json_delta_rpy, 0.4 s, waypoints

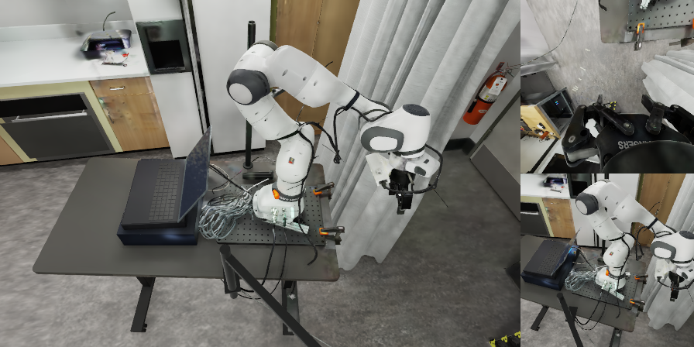R 328 -174 313, 12 -23 -97, 4 97 -23, 88. Camera -116 -743 1155, -1 64 -77, 100 2 0

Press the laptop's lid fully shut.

{"arm": {"position": {"x": -30.3, "y": -39.4, "z": 3.1}, "rotation": {"roll": 0.3, "pitch": 1.7, "yaw": -5.5}}}
